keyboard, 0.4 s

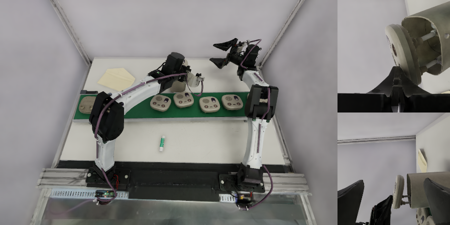R 244 649 750, -76 2 65, 0 100 -4, 88. L 42 629 630, 41 51 75, -25 86 -45, 0. Camera 844, -1 87 50, 100 1 0

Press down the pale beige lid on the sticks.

-
